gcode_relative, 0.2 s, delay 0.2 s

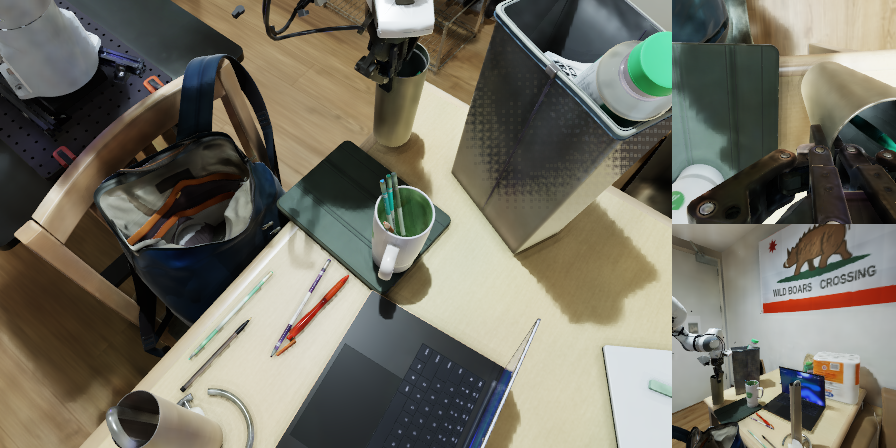R 566 267 186, 0 5 -100, 7 100 5, 5. Camera 837 -195 758, -28 34 -90, 78 62 -1

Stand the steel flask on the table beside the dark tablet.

G91 G1 X2.9 Y-0.3 Z-4.7 A0.0 B0.0 C0.0 S0.4
